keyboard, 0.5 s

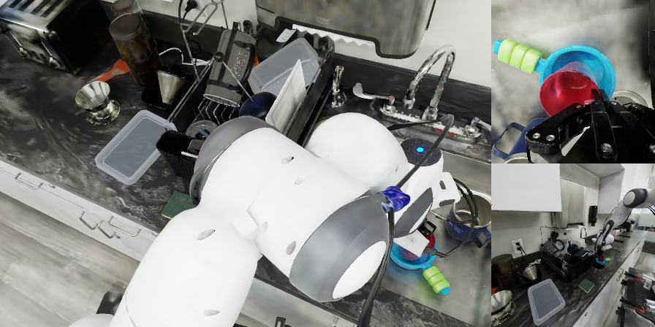R 246 963 392, 9 100 -2, -75 8 66, 5. Camera 1046, -12 83 54, 99 14 0

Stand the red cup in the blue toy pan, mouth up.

> z24
